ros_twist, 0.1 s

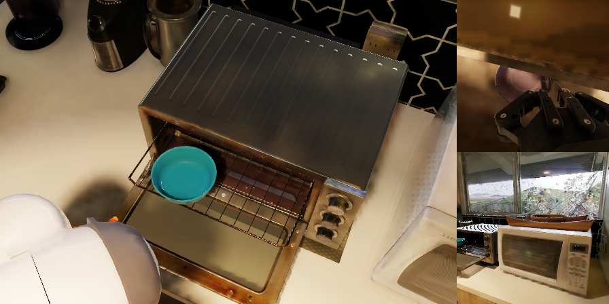R 479 -189 80, -10 -3 -99, 94 31 -11, 20. Camera 0 -143 1145, 28 -46 -84, -85 -52 0

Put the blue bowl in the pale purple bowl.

twist: {linear: {x: -0.008, y: -0.001, z: 0.079}, angular: {x: 0.00, y: 0.00, z: 0.00}}
gripper: {position: 0.020}
